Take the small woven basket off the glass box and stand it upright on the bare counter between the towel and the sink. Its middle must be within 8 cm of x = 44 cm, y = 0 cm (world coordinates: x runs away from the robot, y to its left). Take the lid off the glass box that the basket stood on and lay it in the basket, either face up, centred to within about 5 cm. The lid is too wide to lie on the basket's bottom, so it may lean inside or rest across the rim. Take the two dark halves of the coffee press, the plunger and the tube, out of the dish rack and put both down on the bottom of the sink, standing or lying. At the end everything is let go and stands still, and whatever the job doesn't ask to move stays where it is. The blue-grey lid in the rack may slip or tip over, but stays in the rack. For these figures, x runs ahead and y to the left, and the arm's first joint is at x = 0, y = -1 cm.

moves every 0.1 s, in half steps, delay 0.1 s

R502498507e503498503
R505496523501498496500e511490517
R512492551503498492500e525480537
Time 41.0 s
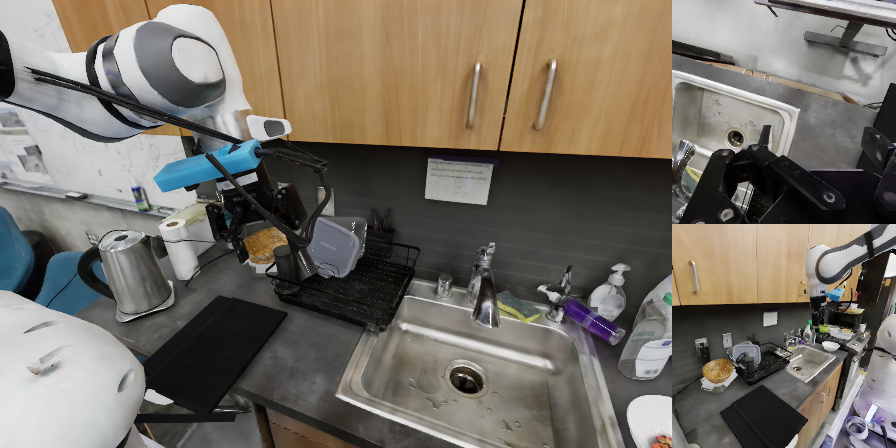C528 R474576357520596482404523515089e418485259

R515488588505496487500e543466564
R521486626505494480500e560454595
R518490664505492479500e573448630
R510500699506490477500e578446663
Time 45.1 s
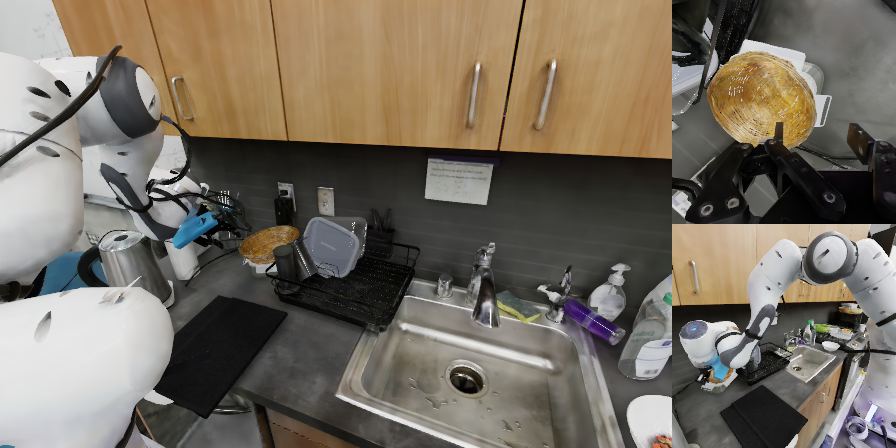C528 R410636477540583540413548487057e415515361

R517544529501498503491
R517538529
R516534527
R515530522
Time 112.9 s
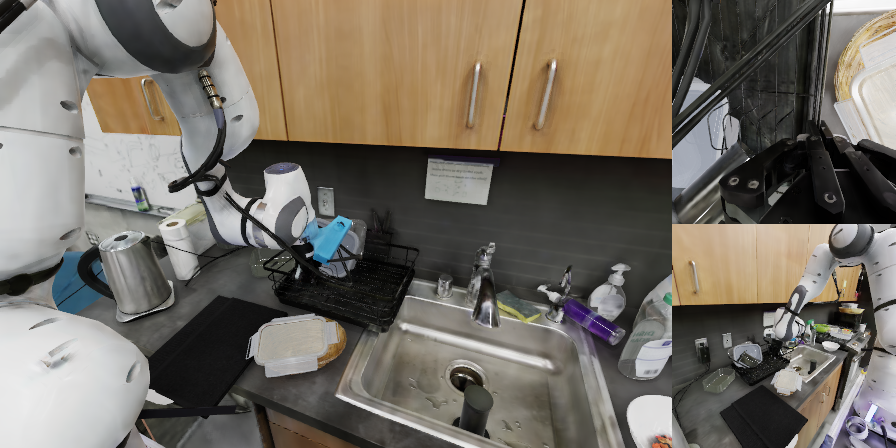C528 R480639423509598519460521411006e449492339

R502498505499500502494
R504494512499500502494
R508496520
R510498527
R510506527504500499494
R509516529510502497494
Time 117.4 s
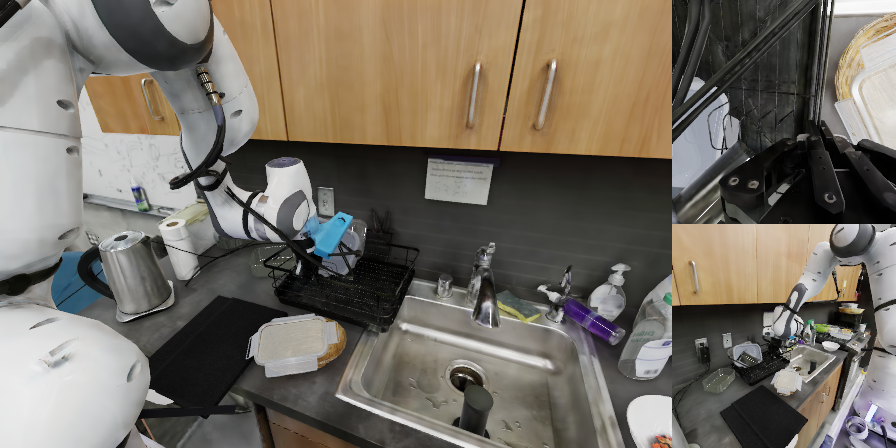C528 R480637424508598517460519410006e449492339

R515476548
R516476550
R517478548506502500494
R515480548509502499494
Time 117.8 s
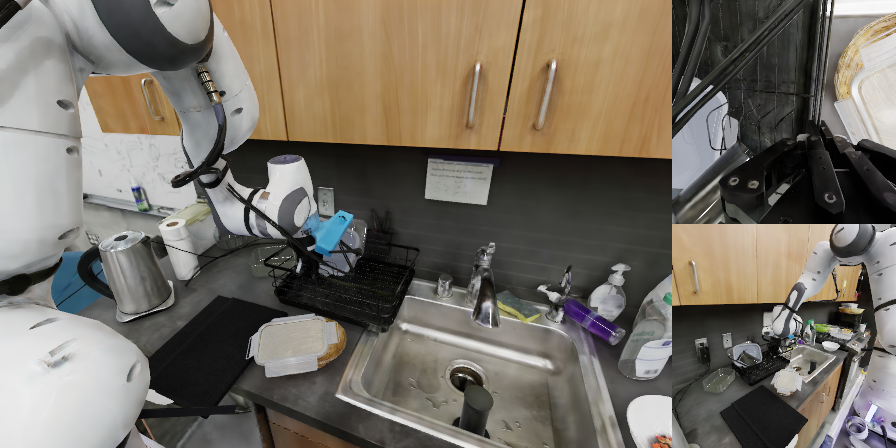C528 R480636425508599515460517410006e449492339

R514482545509502499494
R514482545509502499494
R514482545509502499494
R512484543509502499494
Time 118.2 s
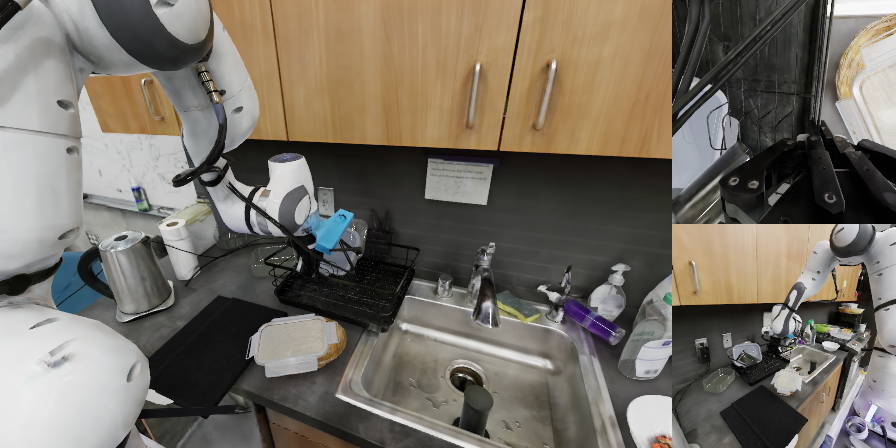C528 R481635425508599515460517410006e449492339

R512486538509502499494
R511488536509502499494
R511490536509502499494
R511490536509502499494
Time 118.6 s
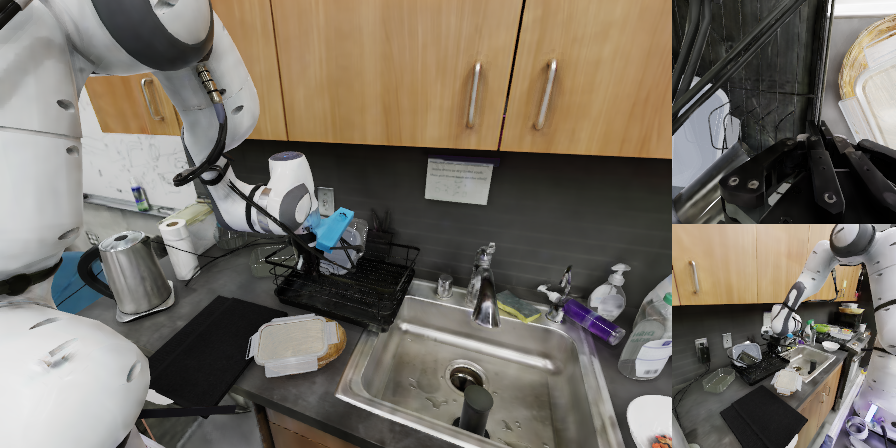C528 R481636426508599515460517410006e449492339

R511494540509502499494
R514498543509502499494
R515502548509502499494
R516506550509502499494
R519510555509502499494
R520512558509502499494
R519508560509502499494
R521502560511502500494
R521496560511502498494
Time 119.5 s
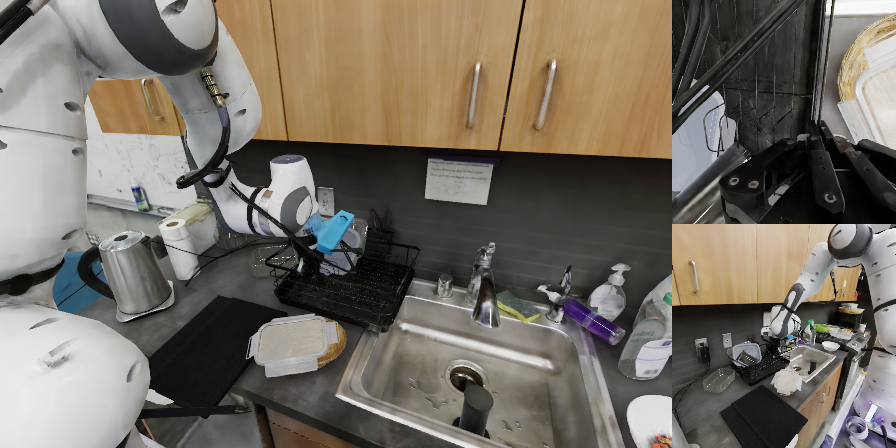C528 R481638426508599514460515410006e449493340

R521494560511502498494
R521492560513502498494
R521490560513502498495
R521490560513502498495
R521490560513502498495
R521490560513502498495
R521490560513502498495
R520498558514502496495
R519506555517502495495
R518514551519502494495
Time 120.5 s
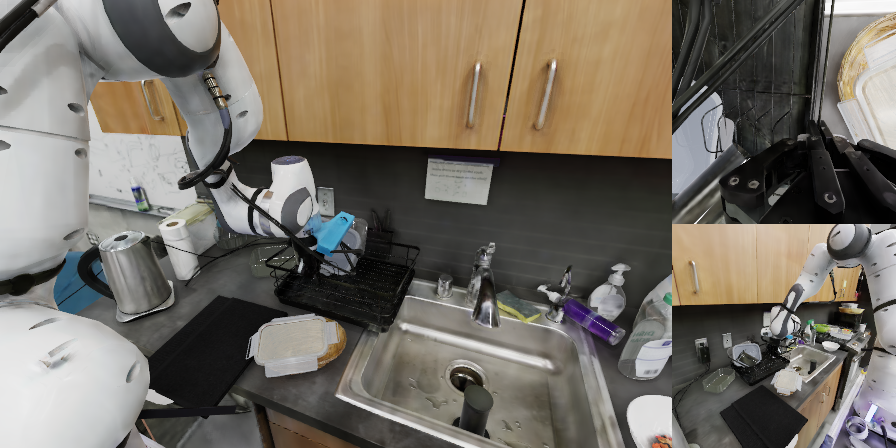C528 R481638426507599513460515410006e450494341

R517522548522502493495
R516522546522502493495
R515520541522502493495
R514516537522502493495
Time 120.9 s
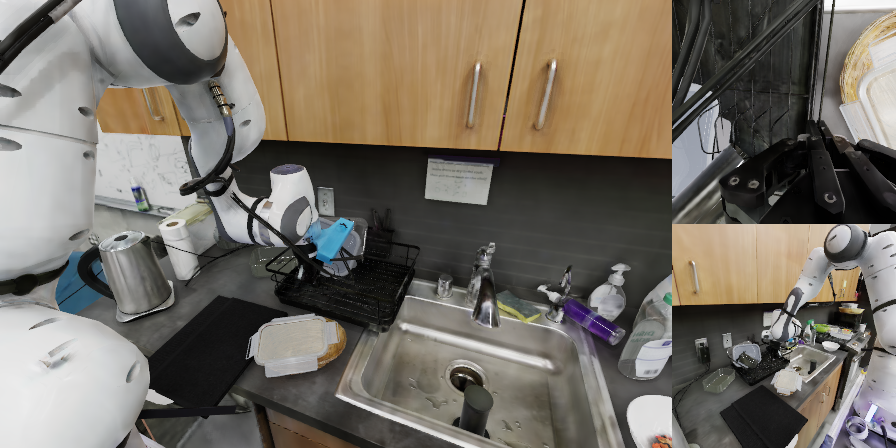C528 R480643426508598516460518410006e450496343

R513512534522502493495
R514504533520502492495
R513500528517502493495
R510498525515502493495
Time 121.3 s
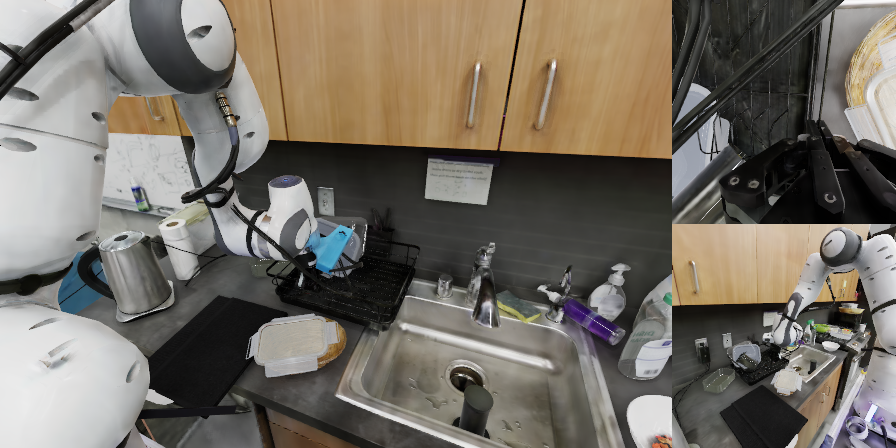C528 R480647426509597521460523411005e451498346

R510500520515502493495
R510500520515502493495
R509502518513502494495
R507504517513502494495
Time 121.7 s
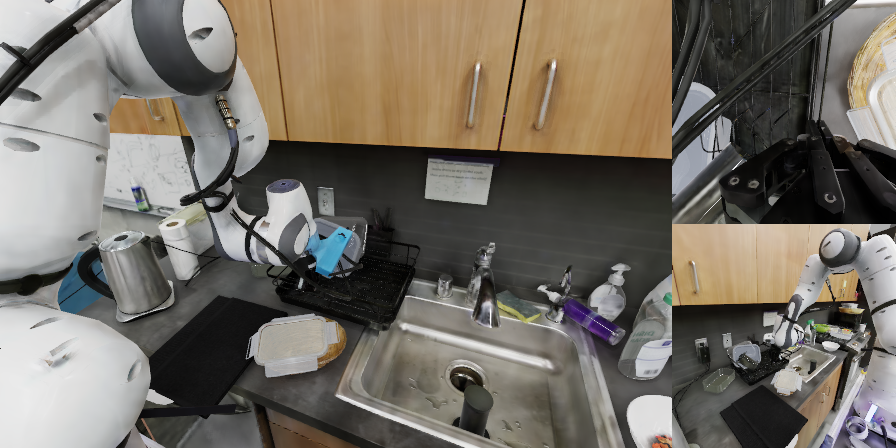C528 R480647426510597524461526412006e451498346

R507502517510502495495
R507502517510502495495
R505502517508502496495
R505502517508502496495
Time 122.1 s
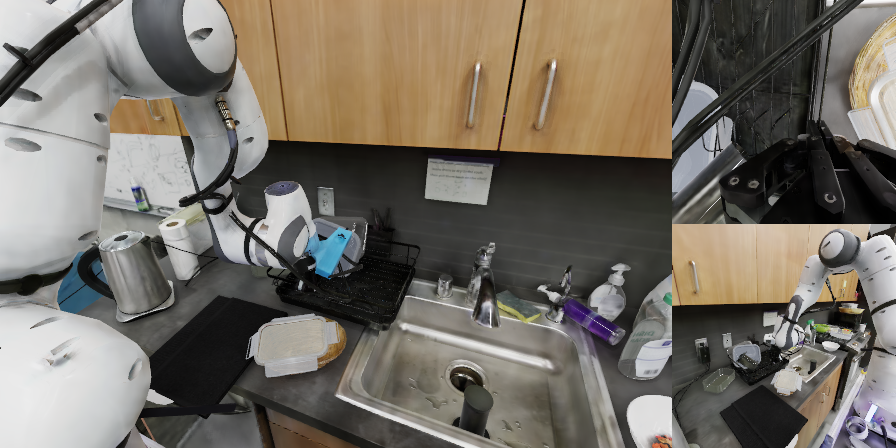C528 R481647426511596525461527412006e451498346

R505502517508502496495
R505502517508502496495
R505502517508502496495
R505502517507502498495
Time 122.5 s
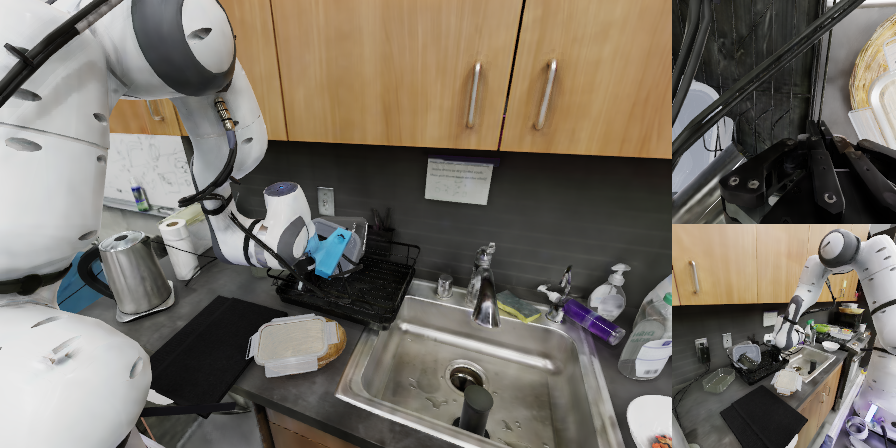C528 R481647426512596525461528412006e450498346

R505502517507502498495
R505502517507502498495
R505502517507502498495
R505500510507502498529
R502500505507502498529
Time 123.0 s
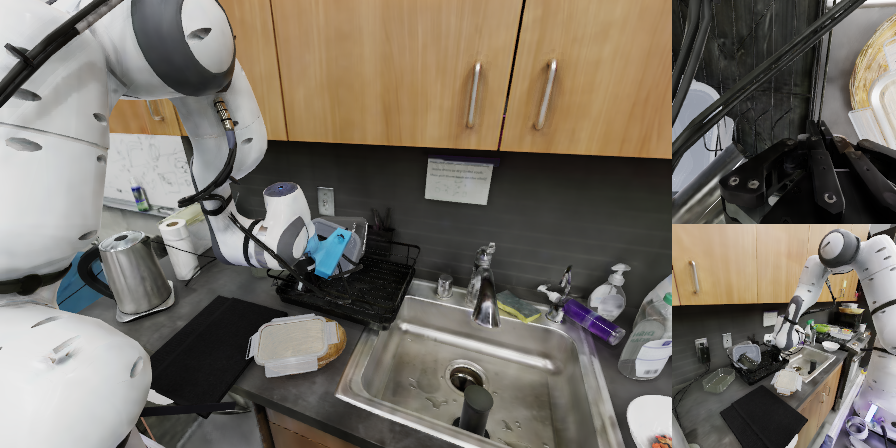C528 R481647426512596526461528412007e450498347

R501500503505502498527
R497504490503502499518
R489468477500504500509
R481428464
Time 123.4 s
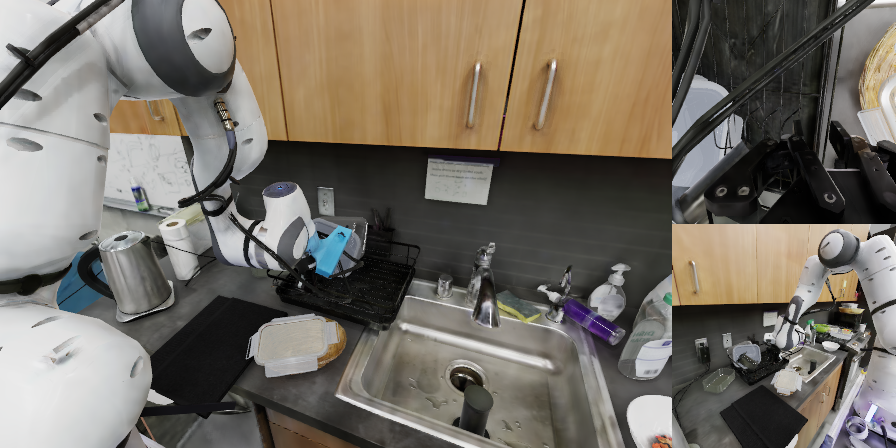C528 R482645428513595530462532414034e450497345

R470412477503514510540
R461408490507524517540
R455428514513534524540
R456454529513540528540
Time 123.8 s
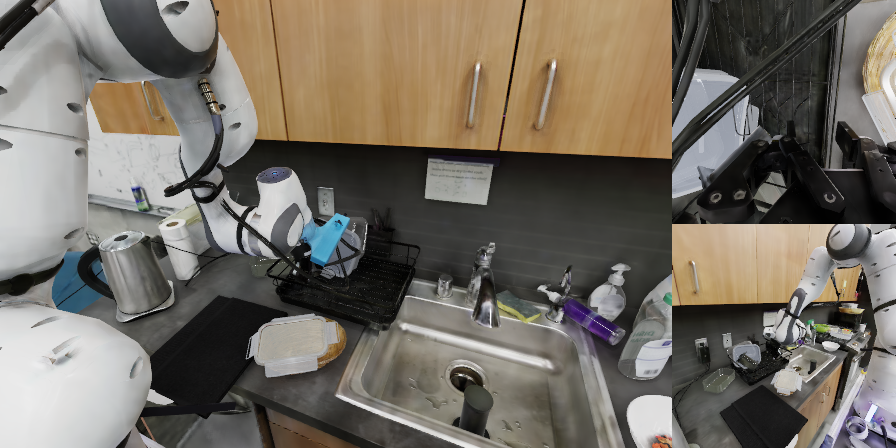C528 R478632432511593535451536421059e449493340

R459478538515544531534
R462492548516544531525
R466494560518544532516
R471500564517542529507
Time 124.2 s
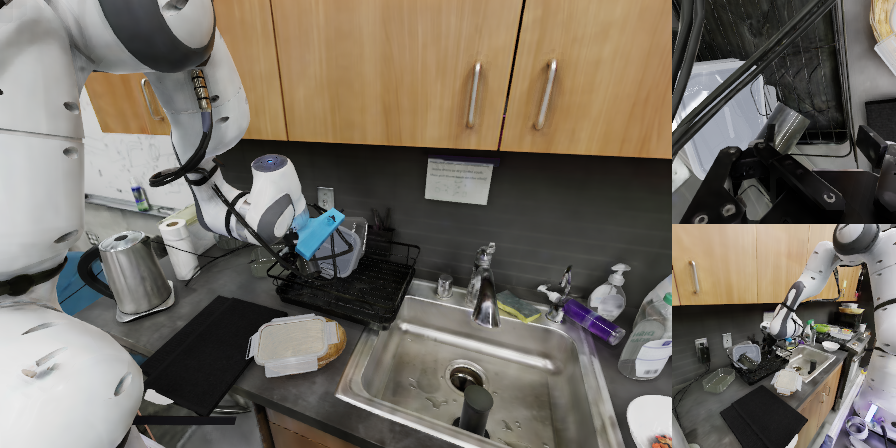C528 R473627439507591541433535434089e450492338

R478508550513534524500
R482510545512530521500
R482512538510526519500
R484510534509524516500
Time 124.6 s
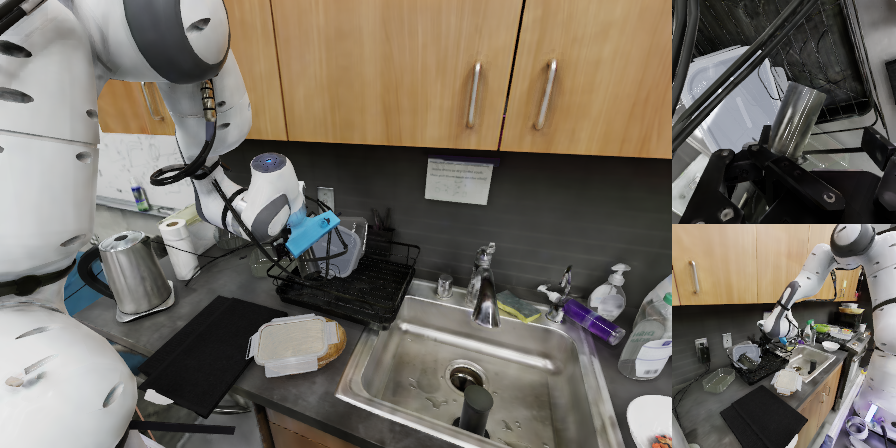C528 R471626447505588547421532448089e451494340

R485510531507520515500
R485510524506518513500
R488510517505514510500
R488510515505512510500
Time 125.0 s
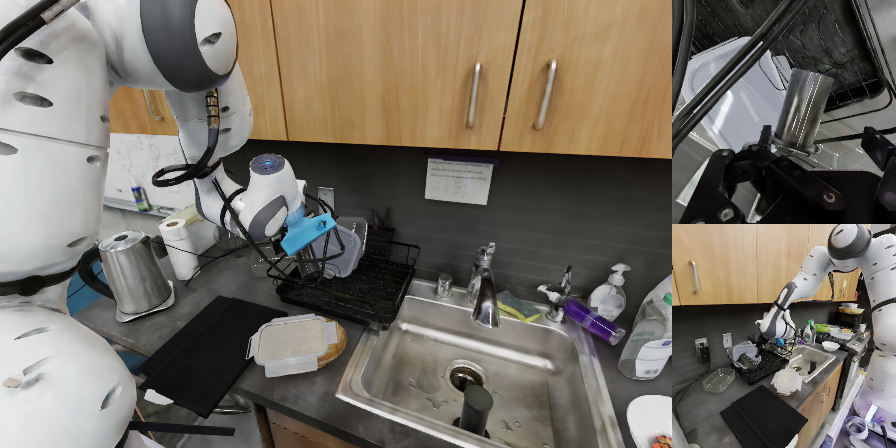C528 R469626451505586550416531456089e452495342

R488510515505512510500
R486510516504512512500
R488510515504512512500
R490512511503510510500
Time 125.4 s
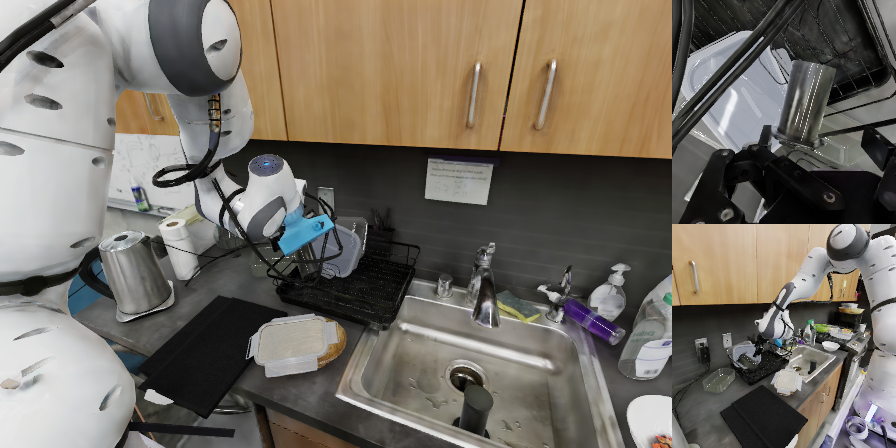C528 R468625453504585552413529460089e453496343

R494512506502508507500
R493514502500506506500
R494512500501504504500
R492512499
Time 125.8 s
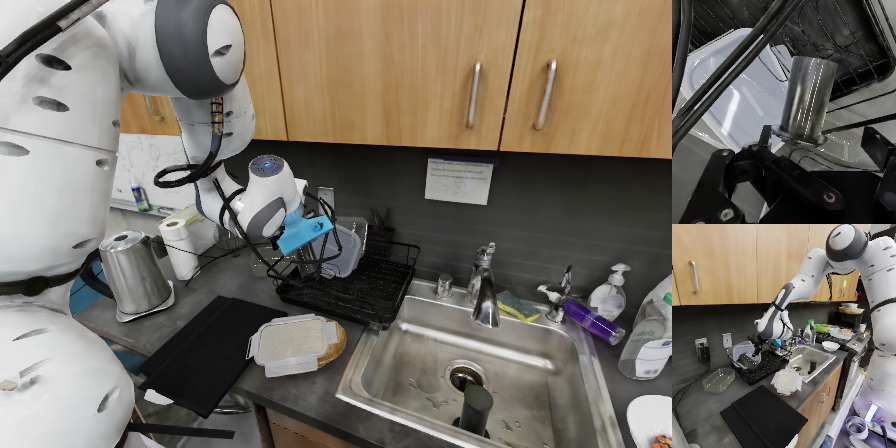C528 R468625454504585553412529462089e453497344

R492512497
R492512497
R497508497
R501504498
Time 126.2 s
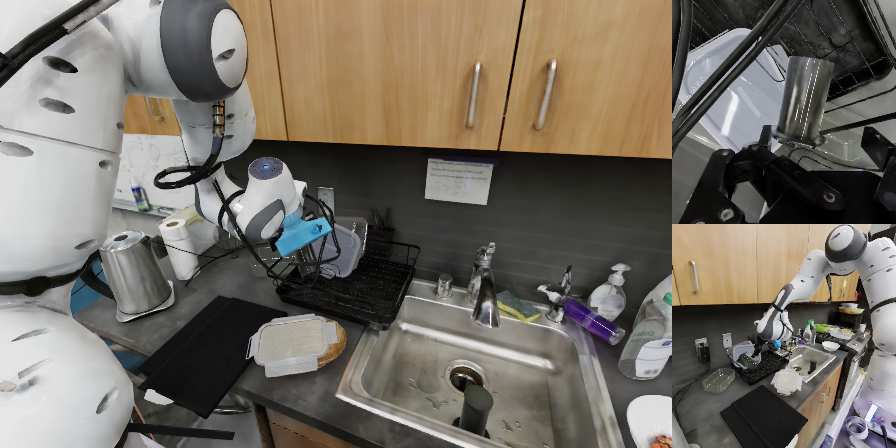C528 R467627454504585553411527463089e454497344

hold
hold
hold
hold
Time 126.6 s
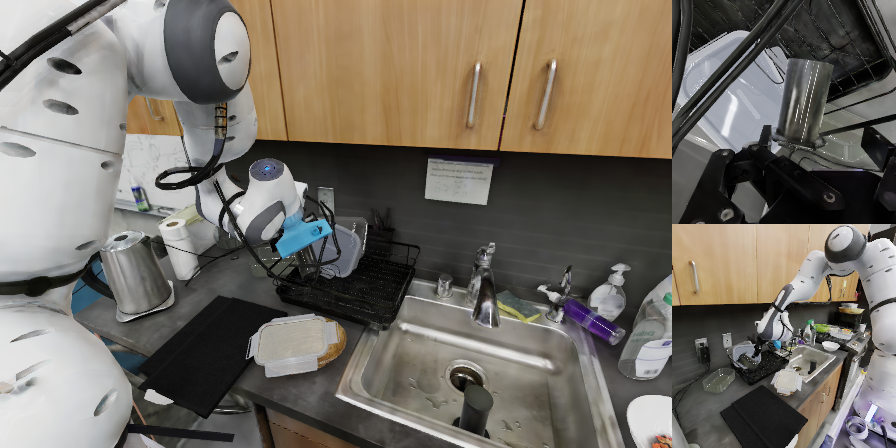C528 R468627454504585553411527463089e452498346

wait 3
R498520516494512498500
R499542532491524495500
R496566547489528494500
R489576560489524494500
R494576559491518495500
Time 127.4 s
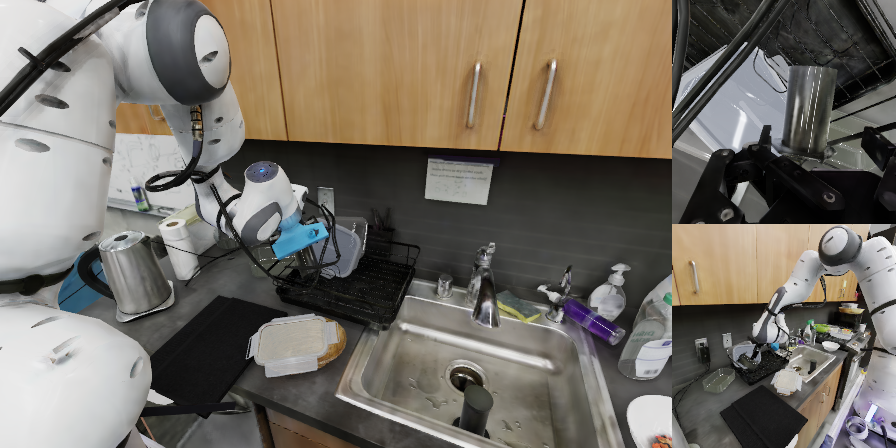C528 R467633457511586549408527473089e444502352

R509570552493514495500
R519548536495510496500
R522538529497506497500
R519530524
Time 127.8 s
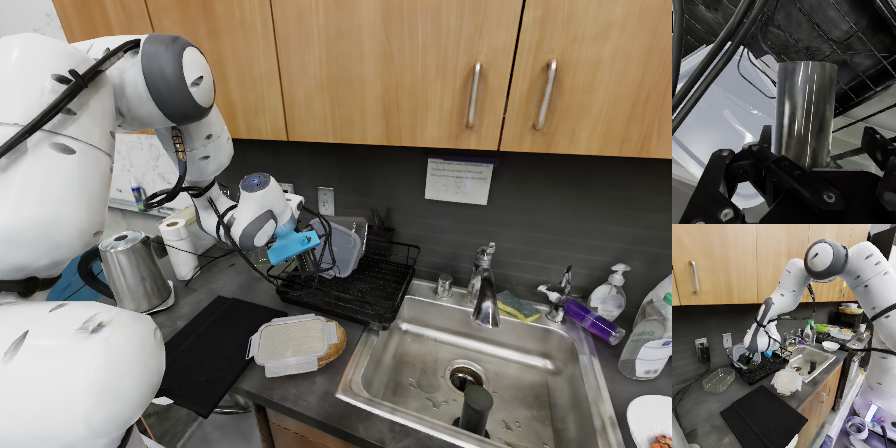C528 R467642463515587547407528478089e436510360

R514526520
R510524519
R509522516
R510522514
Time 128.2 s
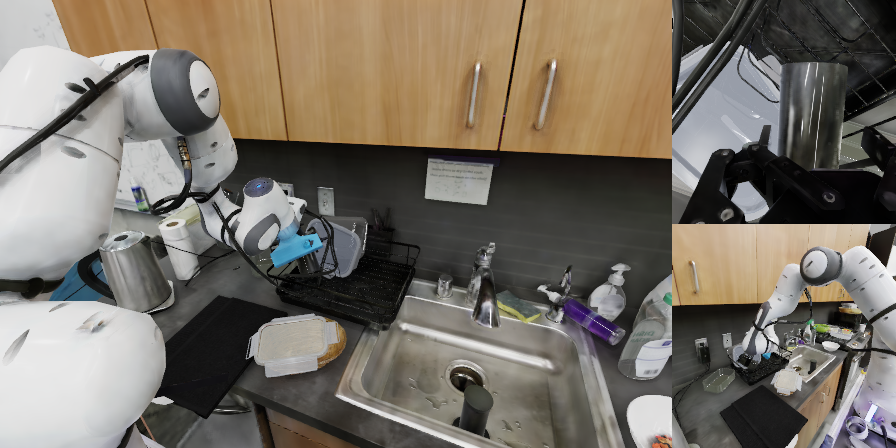C528 R468645465516587547407529478089e436513362

R510520514
R511518512
R511516512
R511512510
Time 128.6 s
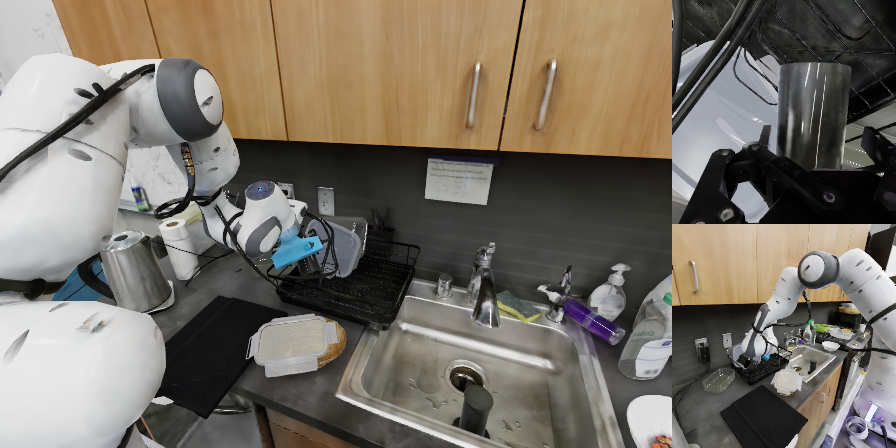C528 R468647466516587547407529478089e436515363

R510508508
R509506505
R509504503
R508502503
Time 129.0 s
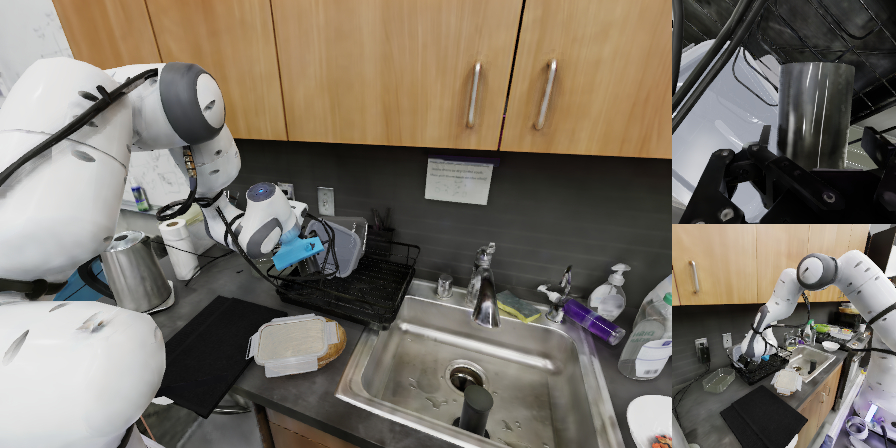C528 R468648467516587547407529478089e437516364

R508502503
R504502501
hold
hold
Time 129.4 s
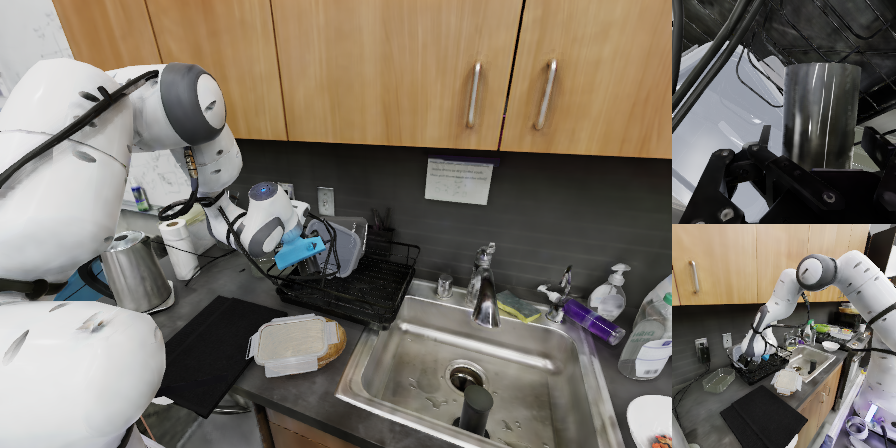C528 R470648467516587546407528478089e437517364

hold
hold
hold
hold
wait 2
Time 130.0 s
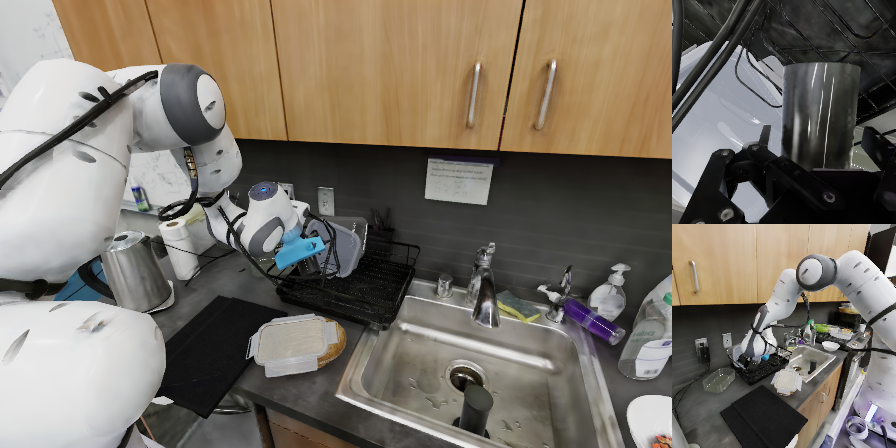C528 R469648467516587546407528478089e436517364

hold
hold
hold
R501500498500500500460
R501500498500500500460
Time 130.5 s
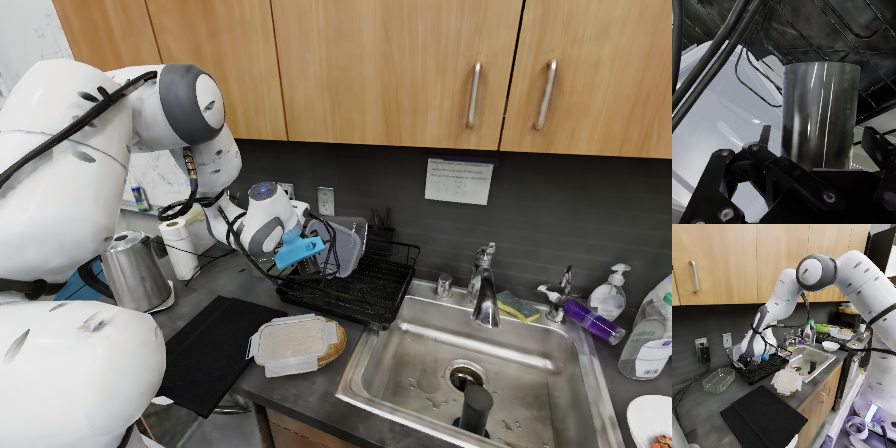C528 R469648467516587546407529478085e436517364

R501500498500500500460
R501500498500500500460
R496502499499500502460
R494502498499500502460
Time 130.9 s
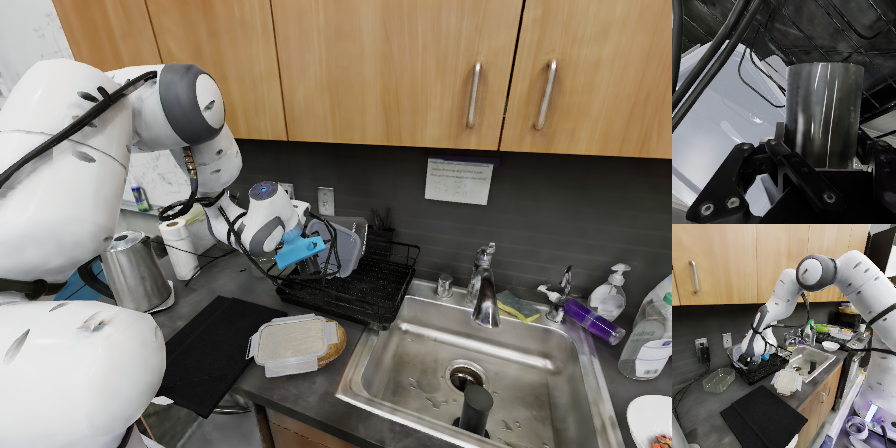C528 R470648467517587546407529479066e436517364

R494480494499500502460
R495458490499500502460
R497416478
R497374467
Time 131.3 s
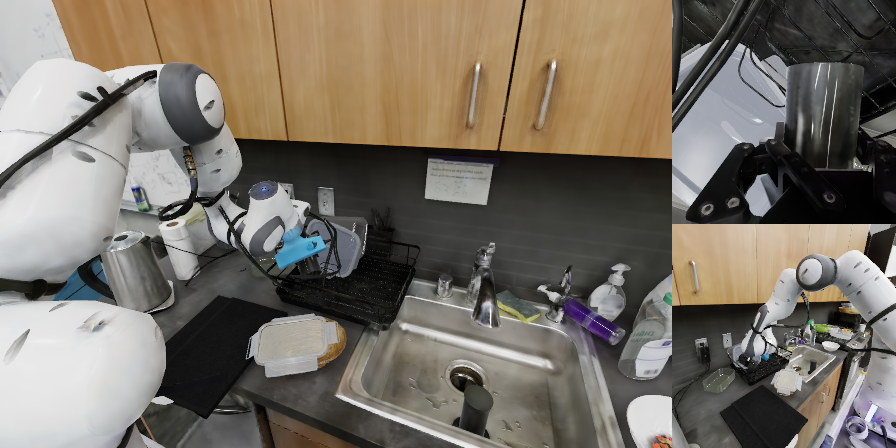C528 R470647467516587546407529479066e436514363

R505370444497500501490
R514384420495502502490
R523422398490502503490
R533454384489502502490
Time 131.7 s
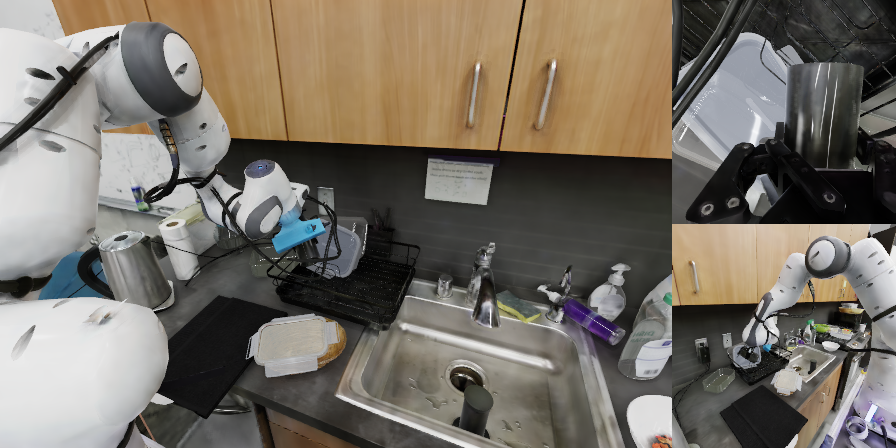C528 R472632462516588545406528479066e434505356

R537474384489502502490
R538480386489500500490
R539480389489498500490
R541476391491496501490
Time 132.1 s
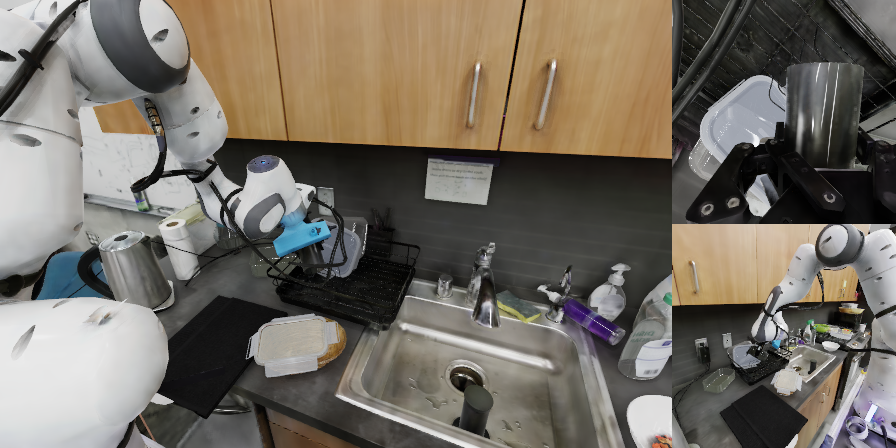C528 R477632447517591539405526482066e436498349

R541474391491496501490
R540472393491494501490
R535472394491494501490
R534474393491494501490
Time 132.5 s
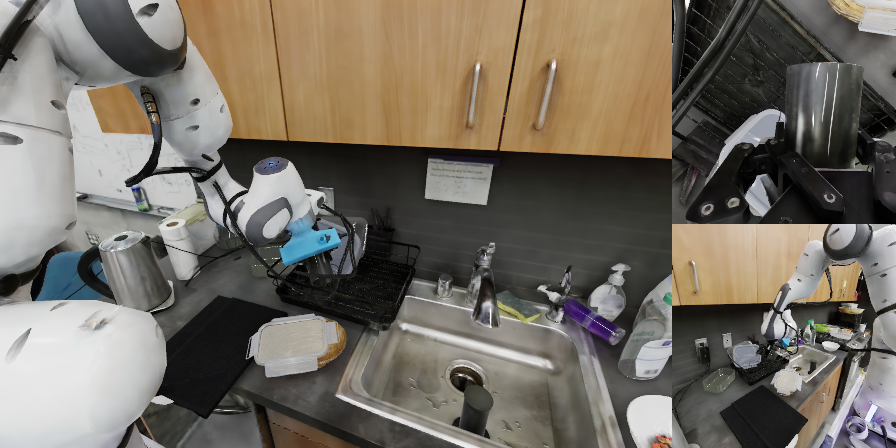C528 R484631434517592534405524482066e438493343

R535478389489494500490
R535480389489494500490
R538476393491496501490
R537474394493496502490
